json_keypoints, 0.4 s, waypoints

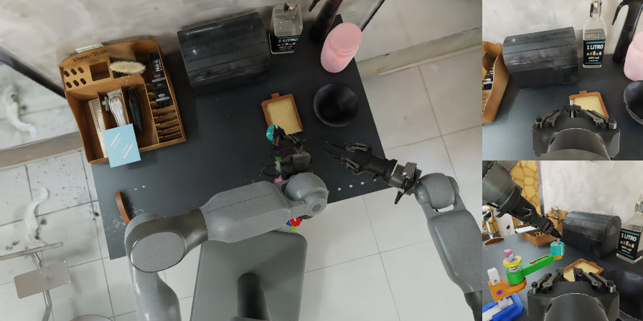R 618 -123 152, 31 89 -34, 94 -33 1, 21. L 650 37 159, 69 28 -67, 31 -95 -8, 6. Camera 421 114 1150, 12 1 -99, 14 -99 1
{"right": {"points": [581.2, -229.5, 192.5, 599.0, -116.1, 152.0, 637.8, -129.6, 152.2]}, "left": {"points": [567.6, 3.6, 239.6, 654.3, 24.9, 158.3, 646.3, 49.5, 160.4]}}

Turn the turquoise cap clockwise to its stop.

{"right": {"points": [581.3, -229.7, 192.5, 599.0, -116.3, 151.9, 637.8, -129.7, 152.2]}, "left": {"points": [562.2, 15.7, 238.9, 651.9, 26.9, 159.3, 648.3, 46.5, 160.6]}}
